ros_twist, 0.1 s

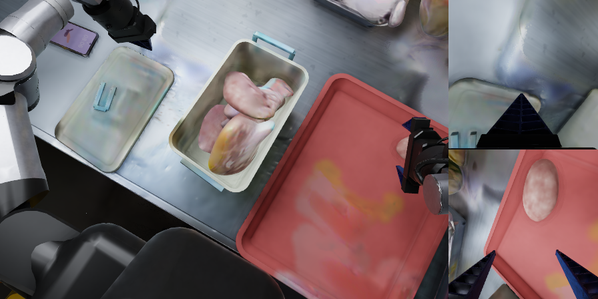R 527 -297 123, 48 6 -87, -78 -43 -46, 102. L 478 400 54, 17 -22 -96, 45 -85 28, 0. Camera 176 -3 914, 17 10 -98, 49 -87 0

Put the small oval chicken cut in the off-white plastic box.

right_twist: {linear: {x: 0.063, y: -0.194, z: -0.071}, angular: {x: -0.17, y: 0.10, z: -0.19}}
right_gripper: {position: 0.102}
left_twist: {linear: {x: 0.000, y: 0.000, z: 0.000}, angular: {x: 0.00, y: 0.00, z: 0.00}}
left_gripper: {position: 0.000}
